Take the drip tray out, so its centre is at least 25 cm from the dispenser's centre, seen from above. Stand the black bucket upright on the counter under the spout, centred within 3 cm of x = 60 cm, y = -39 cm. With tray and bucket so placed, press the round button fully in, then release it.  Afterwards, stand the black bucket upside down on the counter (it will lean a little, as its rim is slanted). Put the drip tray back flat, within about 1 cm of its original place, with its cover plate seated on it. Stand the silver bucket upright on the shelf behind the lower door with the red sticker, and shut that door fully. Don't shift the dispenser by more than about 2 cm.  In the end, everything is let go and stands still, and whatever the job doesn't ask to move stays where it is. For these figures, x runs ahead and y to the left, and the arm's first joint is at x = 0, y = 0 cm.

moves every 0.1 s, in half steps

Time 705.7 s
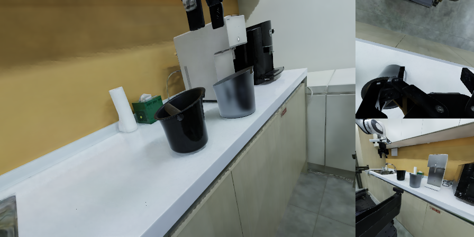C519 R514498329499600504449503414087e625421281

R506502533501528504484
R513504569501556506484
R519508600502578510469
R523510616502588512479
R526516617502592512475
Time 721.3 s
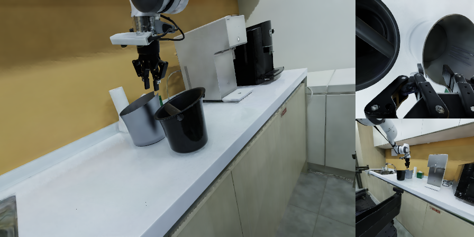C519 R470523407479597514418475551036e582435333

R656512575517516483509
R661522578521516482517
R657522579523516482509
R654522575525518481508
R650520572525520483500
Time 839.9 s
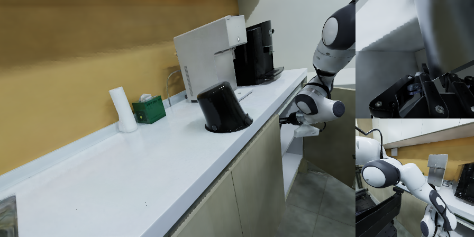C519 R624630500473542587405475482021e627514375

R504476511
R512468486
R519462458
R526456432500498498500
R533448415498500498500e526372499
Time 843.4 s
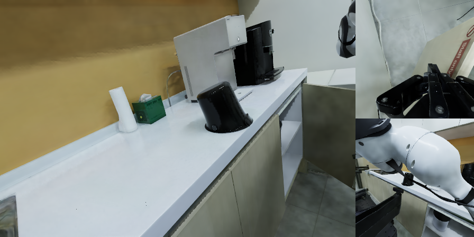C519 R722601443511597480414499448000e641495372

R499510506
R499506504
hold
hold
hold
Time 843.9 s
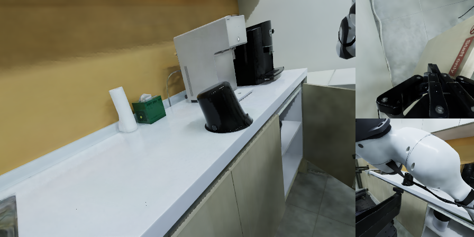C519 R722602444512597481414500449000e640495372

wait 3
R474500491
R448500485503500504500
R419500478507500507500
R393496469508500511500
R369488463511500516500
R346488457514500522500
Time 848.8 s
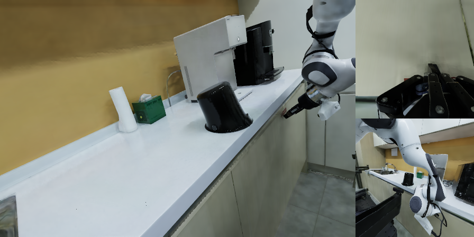C519 R615605463462565565414500449001e620464368

R535480471494498499515
R546476463492498499513
R557462459485498497522e501454473
R561448458481498495518e498444468
R556438459479498496534
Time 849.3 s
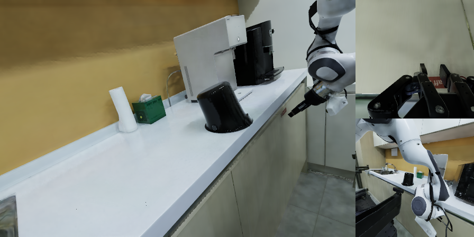C519 R623603462462569562415501447031e621461367

R545432459479500496525
R541432458479502494534
R544434453480504491525
R550432452481506487534
R556430449483508485525
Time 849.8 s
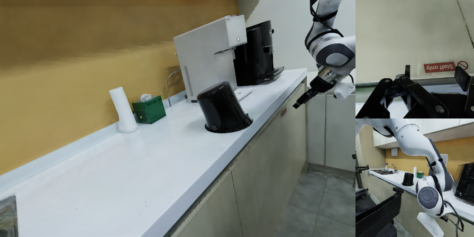C519 R630592460464574556416499446077e620454362

R544448453486508488516
R529464458488506492506
R517482462491506494500
R514492465491504496500
R515494469491504496500
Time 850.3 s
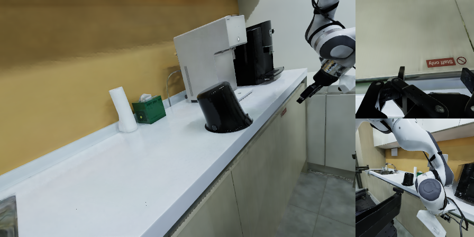C519 R633588458466577554415500447088e619450359

R515492471491504496500
R512490477493504495500
R507490484
R502492491
R499498496
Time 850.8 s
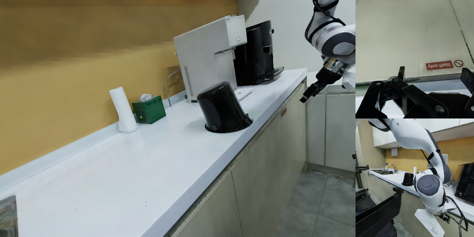C519 R635586455469579553414500449088e619448357

hold
R498504502
R501504504
R501504504
R501504504
R501504504
R501504504
R501504504
R501504504
R501504504
R501504504
R501504504
R501504504
R501502504
R501502506
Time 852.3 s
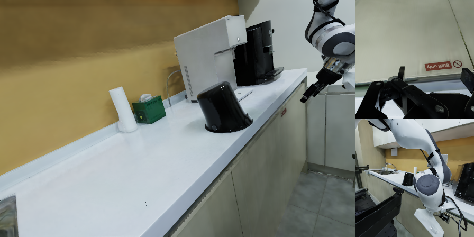C519 R635586454469579552414500449088e619448357

R501500506
hold
hold
hold
hold
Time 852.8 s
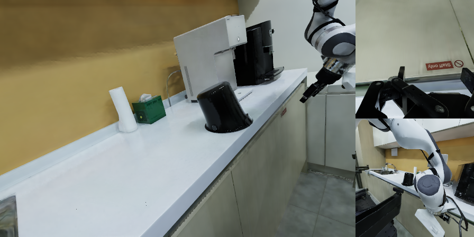C519 R635586455469579552414500449088e619448358

hold
hold
hold
hold
hold
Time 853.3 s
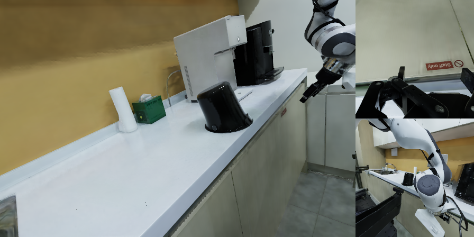C519 R635586455469579552414500449088e619448358

hold
hold
hold
hold
hold
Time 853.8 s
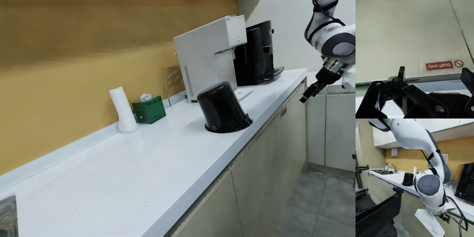C519 R635586455469579552414500449088e619448358

done
